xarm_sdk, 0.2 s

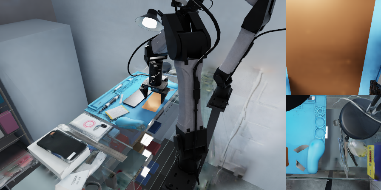R 273 -269 301, 47 2 -88, 1 -100 -2, 94. L 259 -5 26, 2 -1 -100, -99 -10 -2, 83. Camera -56 586 514, 44 -69 -57, -84 -54 0
right.set_servo_cartesian([273.4, -269.4, 301.2, -178.8, -28.0, 0.2])
right.set_gripper_position(850)
left.set_servo_cartesian([259.5, -5.3, 25.6, -178.8, -0.7, -84.2])
left.set_gripper_position(747)

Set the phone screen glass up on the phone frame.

left.set_servo_cartesian([259.0, -5.0, 18.0, -179.8, 0.2, -83.2])
